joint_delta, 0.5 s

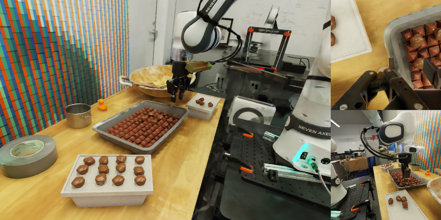R joints -11 10 4 -141 0 151 11, 475 -57 102, -1 1 -100, 30 95 0, 43. Camera 213 680 414, 35 -83 -43, -90 -43 9

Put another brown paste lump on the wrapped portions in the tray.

R444388467374509522318501
